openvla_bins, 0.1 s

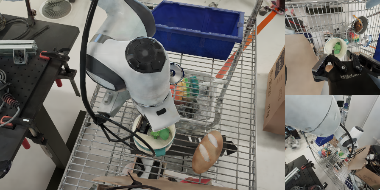R 28 66 820, 7 39 92, 34 -87 35, 53. Camera 823, 0 -56 -83

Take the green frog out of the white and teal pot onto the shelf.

128 128 128 128 128 128 159
